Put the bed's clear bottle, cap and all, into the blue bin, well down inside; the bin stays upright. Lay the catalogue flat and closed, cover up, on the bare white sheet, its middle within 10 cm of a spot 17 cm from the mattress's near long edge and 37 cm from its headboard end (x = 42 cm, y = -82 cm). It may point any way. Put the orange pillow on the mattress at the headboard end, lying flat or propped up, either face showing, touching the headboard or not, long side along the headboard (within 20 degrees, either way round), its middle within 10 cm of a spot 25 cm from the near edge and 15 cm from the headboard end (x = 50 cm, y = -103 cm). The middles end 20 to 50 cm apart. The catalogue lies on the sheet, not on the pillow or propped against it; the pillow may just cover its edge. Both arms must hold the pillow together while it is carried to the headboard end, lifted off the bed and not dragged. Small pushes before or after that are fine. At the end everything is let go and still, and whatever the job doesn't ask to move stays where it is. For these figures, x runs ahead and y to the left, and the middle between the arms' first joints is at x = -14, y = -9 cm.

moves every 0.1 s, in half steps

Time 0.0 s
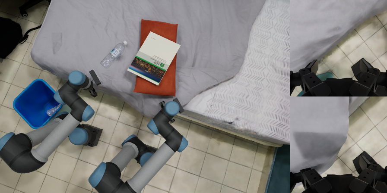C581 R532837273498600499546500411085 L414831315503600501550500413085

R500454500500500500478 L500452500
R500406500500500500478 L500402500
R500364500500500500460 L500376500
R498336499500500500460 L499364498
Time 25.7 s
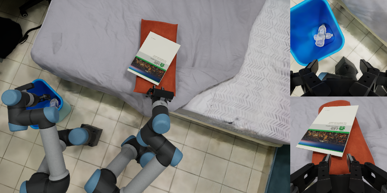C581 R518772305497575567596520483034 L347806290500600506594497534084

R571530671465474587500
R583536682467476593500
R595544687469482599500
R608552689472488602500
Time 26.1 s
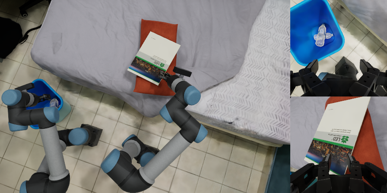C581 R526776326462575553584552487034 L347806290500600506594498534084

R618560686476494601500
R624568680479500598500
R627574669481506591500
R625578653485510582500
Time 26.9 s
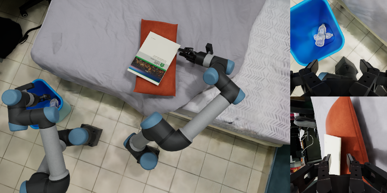C581 R552792361422542546534591475034 L347806290500600506594498534084

R529522529498504515500
R517512516498502509500
R511506507
R507504504
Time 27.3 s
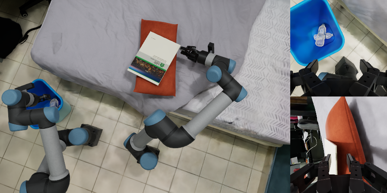C581 R554794363421539547530592474034 L347806290500600506594498534084

R505502503
R504502501
hold
hold
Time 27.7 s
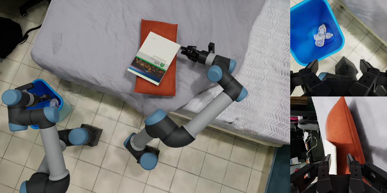C581 R555794364421539547529592474034 L347806290500600506594498534084

hold
hold
hold
hold
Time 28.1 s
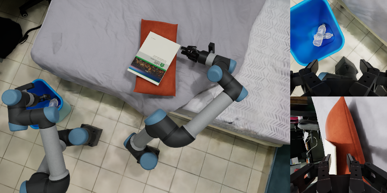C581 R555794364421539547529592473034 L347806290500600506594498534084

hold
hold
hold
hold
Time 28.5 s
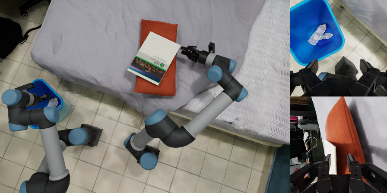C581 R555794364421539547529592474034 L347806290500600506594498534084

hold
hold
R489500505
R478502511
R467502516
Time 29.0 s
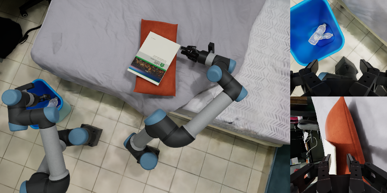C581 R554795364421539547529592473034 L347806290500600506594498534084

R460502518
R454502522
R452502522
R452502522
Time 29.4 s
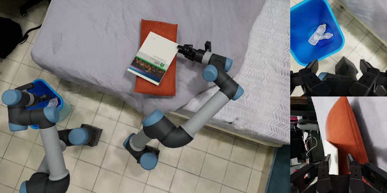C581 R550795366421539547529592473034 L347806290500600506594498534084

R461502518
R465502517
R467502516
R475496514510502512494
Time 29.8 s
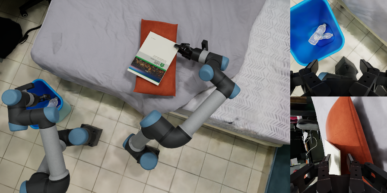C581 R546796369421539547529592473034 L347806290500600506594498534084

R480492510518502524494
R485488506525504536488
R491486505530504543488
R497492505523504537472
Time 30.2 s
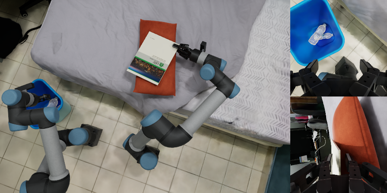C581 R543795369417524550517597482025 L347806290500600506594498534084

R502494506516504526472
R504498505508504514478
R505500503504502507479
R505500503501502504493
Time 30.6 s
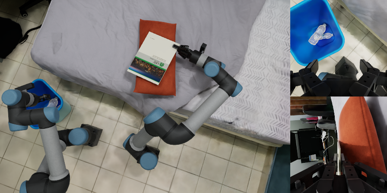C581 R543794369416514552509599487006 L347806290500600506594498534084

R505502503501500502494
R503502503500500500494
R502502501500500500494
hold
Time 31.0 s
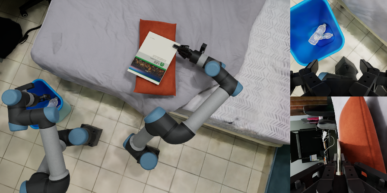C581 R543794370416514552508599487006 L347806290500600506594498534084

hold
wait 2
R502456499500502500494
R503412497500504500494
R523376485497518497494
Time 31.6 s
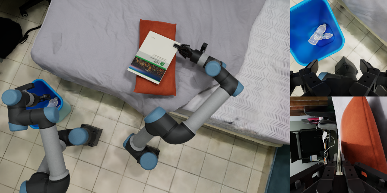C581 R544790370416514553508599487006 L347806290500600506594498534084

R541352475494530493494
R558342464493544492494
R549372467494536493494
R553370461493542492494
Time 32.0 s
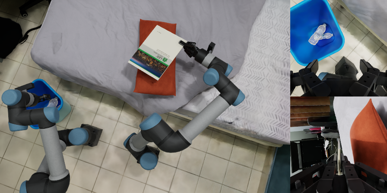C581 R550774367425518564509598482006 L347806290500600506594498534084

R535404471496530495494
R522432477499522496494
R510456485499514498494
R503474489500508500494
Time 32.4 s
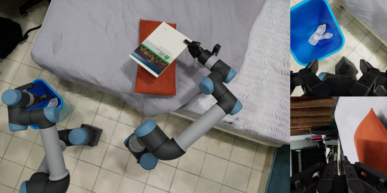C581 R554766364433521571509598480006 L347806290500600506594498534084

R498484494
R496490495
R495492497
R495494497
